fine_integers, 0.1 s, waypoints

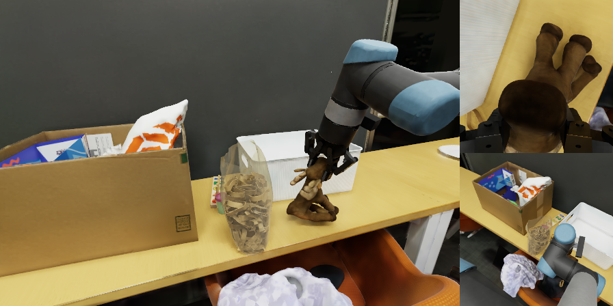R 572 -29 172, 34 -9 -94, -94 -1 -34, 37. Camera 248 447 420, 79 -50 -34, -55 -84 -4
57181,-2892,17200,-20646,20750,-4554,3658

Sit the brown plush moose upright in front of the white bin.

57102,-2973,16920,-20695,20731,-4587,28
